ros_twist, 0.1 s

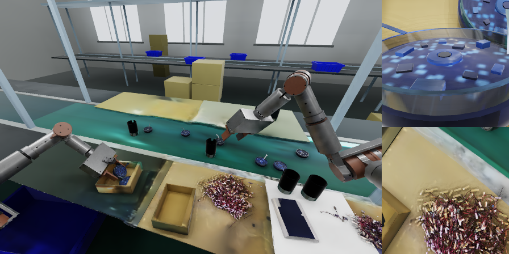R 667 -169 252, 33 43 -84, 39 -87 -29, 71. L 673 353 39, -3 -65 -76, -100 5 0, 67. Base. Camera 146 0 618, 85 0 -52, 0 -100 0

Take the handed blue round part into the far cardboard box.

right_twist: {linear: {x: 0.000, y: 0.000, z: 0.000}, angular: {x: 0.00, y: 0.00, z: 0.00}}
right_gripper: {position: 0.072}
left_twist: {linear: {x: 0.005, y: 0.012, z: -0.028}, angular: {x: 0.37, y: -0.02, z: 0.00}}
left_gripper: {position: 0.066}
cmd_vel: {linear: {x: 0.000, y: 0.000}, angular: {z: 0.00}}
